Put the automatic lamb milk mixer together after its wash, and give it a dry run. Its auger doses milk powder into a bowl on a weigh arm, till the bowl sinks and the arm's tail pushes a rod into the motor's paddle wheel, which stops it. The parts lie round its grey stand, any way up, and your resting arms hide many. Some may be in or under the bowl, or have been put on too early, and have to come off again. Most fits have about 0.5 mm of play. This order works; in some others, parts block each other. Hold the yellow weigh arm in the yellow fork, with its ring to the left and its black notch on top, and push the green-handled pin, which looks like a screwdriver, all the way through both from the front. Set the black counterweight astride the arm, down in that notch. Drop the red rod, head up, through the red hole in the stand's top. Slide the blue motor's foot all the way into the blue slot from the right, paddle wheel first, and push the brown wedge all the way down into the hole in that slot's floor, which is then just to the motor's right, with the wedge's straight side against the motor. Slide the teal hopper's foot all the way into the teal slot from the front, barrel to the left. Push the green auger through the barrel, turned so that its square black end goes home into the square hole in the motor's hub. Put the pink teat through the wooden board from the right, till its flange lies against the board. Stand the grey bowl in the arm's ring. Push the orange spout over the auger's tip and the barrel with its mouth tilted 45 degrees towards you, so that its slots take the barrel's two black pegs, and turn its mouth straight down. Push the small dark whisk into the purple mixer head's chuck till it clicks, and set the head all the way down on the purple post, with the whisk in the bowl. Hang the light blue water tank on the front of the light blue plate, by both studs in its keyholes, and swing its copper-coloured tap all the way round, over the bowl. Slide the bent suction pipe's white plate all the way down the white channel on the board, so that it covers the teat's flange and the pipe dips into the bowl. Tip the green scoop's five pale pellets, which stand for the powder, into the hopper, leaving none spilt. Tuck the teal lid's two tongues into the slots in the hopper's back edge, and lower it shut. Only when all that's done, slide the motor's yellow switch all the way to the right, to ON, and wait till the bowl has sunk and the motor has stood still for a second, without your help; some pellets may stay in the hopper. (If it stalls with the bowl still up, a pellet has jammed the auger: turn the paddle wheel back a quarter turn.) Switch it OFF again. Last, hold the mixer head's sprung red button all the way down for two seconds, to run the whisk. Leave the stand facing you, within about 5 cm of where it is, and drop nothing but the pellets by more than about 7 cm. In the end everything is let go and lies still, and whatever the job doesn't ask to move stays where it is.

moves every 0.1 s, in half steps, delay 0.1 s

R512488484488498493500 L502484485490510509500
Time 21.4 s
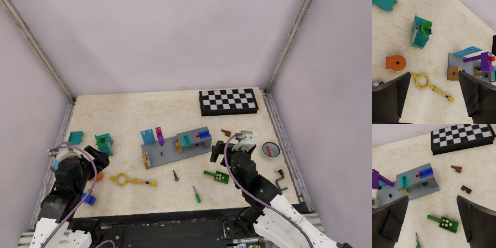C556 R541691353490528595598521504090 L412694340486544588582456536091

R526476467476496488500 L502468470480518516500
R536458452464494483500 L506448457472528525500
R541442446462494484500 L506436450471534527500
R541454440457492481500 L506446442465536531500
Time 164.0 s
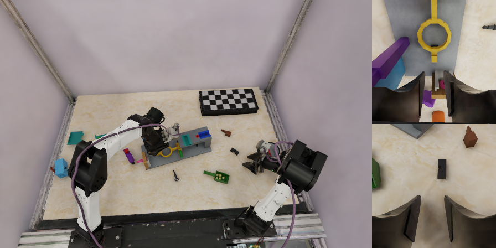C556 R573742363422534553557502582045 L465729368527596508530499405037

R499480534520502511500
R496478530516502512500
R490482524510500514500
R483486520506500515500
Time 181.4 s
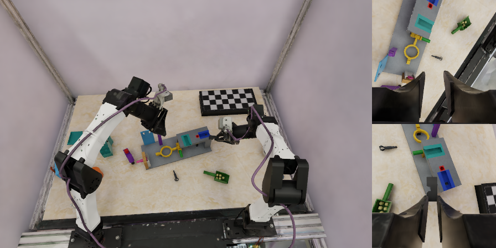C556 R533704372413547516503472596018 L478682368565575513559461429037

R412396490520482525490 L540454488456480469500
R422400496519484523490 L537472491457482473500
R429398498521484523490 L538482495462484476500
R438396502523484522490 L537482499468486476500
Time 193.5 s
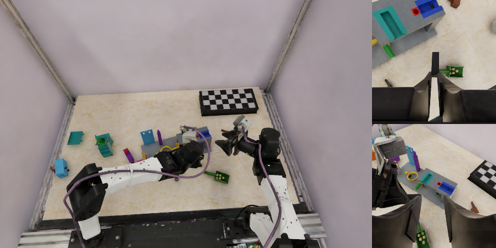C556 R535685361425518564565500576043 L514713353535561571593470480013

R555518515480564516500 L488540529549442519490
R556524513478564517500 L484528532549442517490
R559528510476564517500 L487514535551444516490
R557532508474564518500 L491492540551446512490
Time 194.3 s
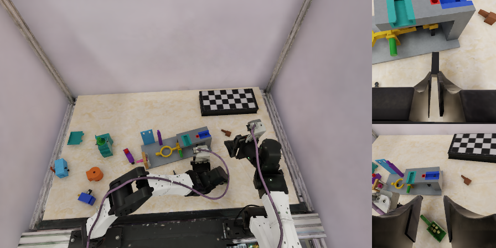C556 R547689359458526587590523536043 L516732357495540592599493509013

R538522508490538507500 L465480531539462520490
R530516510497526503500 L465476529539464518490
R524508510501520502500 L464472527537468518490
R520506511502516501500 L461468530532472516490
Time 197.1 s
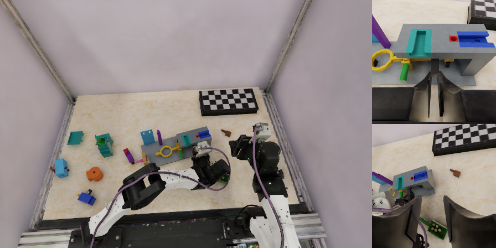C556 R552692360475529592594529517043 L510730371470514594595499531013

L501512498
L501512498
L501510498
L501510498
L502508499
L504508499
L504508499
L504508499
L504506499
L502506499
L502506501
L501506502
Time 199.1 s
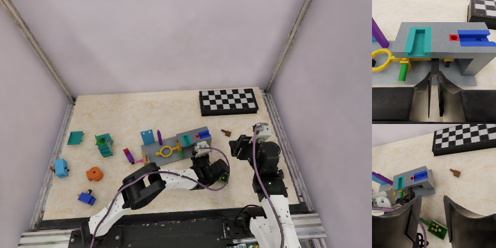C556 R552692360475529592594529517043 L510731371471515594595499530013

L495504504
L495504504
L495504504
L497504503
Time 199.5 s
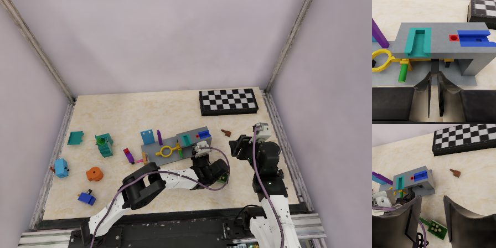C556 R552692360475529592594529517043 L510731372471515594595499530013

L498504501
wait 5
L500504500
L501504502
L499504502
L499504504
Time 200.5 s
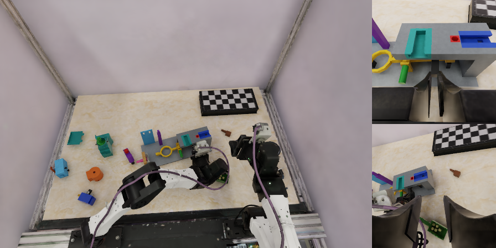C556 R552692360475529592594529517043 L509731372470515594595500530012

L497506505
L496506507
L495508510
L495506512
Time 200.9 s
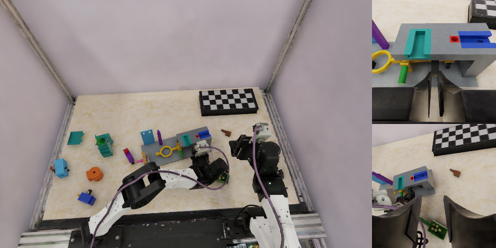C556 R552692360475529592594529517043 L509731372471515594595500530012

L495508512
L497508511
L496510509
L497510505
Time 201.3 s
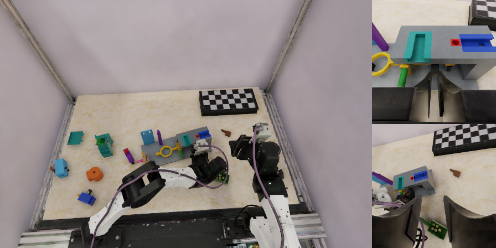C556 R552692360475529592594529517043 L509731374470515594595499530012

L499508502
L499508502
L501508502
L501508502
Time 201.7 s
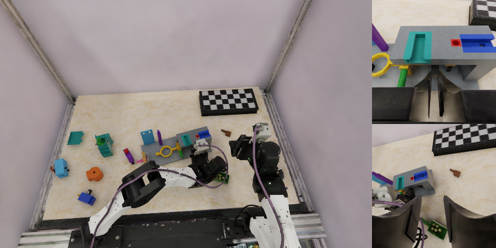C556 R552692360475529592594529517043 L508731374470515594595499530012

L501506502
hold
hold
hold
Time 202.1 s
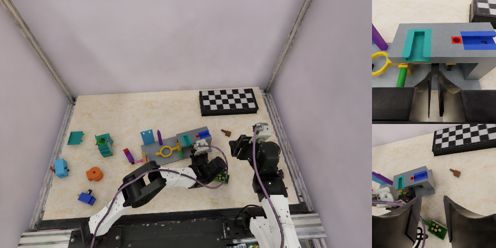C556 R552692360475529592594529517043 L508732374470515594595500530012

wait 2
L501502502
L501506502
L501512502
L501516502
L500514500
L500508500
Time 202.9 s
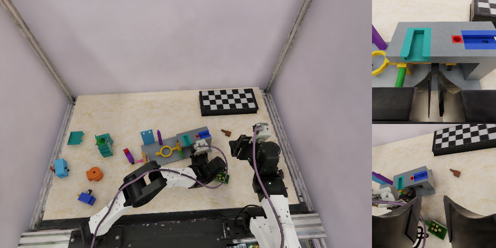C556 R552692360475529592594529517043 L508734375470515594595500530012

L499502504
L496500509
L495500512
L494502514
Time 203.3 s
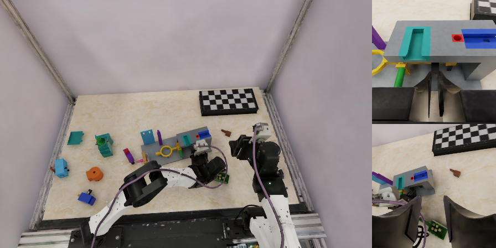C556 R552692360475529592594529517043 L508734375470515594595500530012

L496504514
L495504512
L496506509498500501490
L496506509
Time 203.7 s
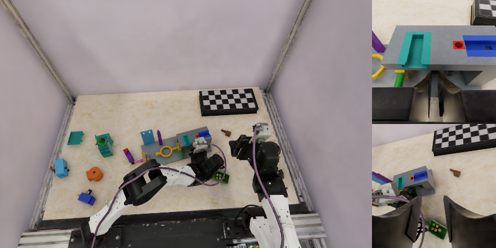C556 R552692360475529592594529517043 L507734378470515594595499531012

L497506505493500498490
L501506502491502496490
L502502501488502495490
L502498501488500495490
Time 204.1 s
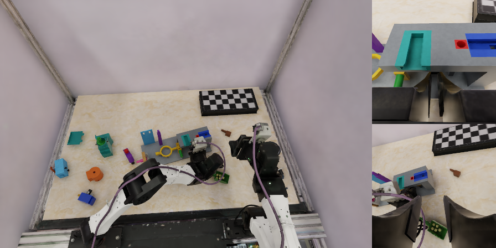C556 R552692360475529592594529517043 L507735378470518594595500530012

L501494502488500493490
L500496500488500493490
L501496498490500495490
L501496498492500494490
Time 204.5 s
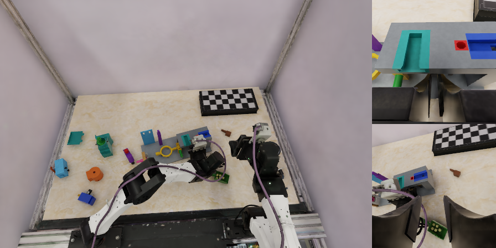C556 R552692360475529592594529517043 L507736379470522593595500530012

L499496498493500496490
L499496498495502497490
L501496498
L499496498
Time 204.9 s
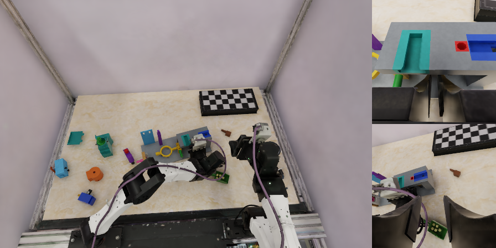C556 R552692360475529592594529517043 L507736379470524592595499531012

L499496498
L499496498
hold
L501496498
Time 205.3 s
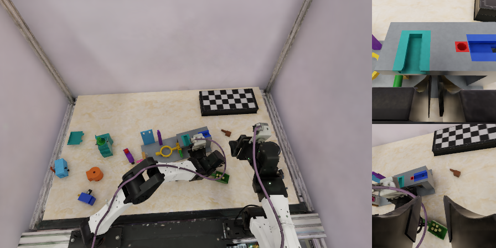C556 R552692360475529592594529517043 L507736379471525592595499530012

hold
hold
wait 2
L498498501500498500514
L499500502500498500508
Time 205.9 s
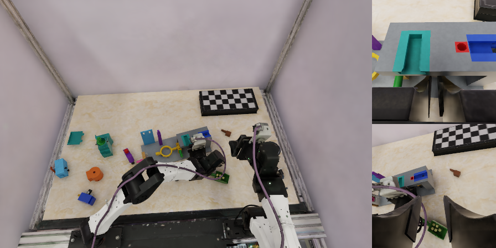C556 R552692360475529592594529517043 L507736379471526592595500530013

L499500502500498500507
L502494506
L502492508505496496500
L503490510507496496500
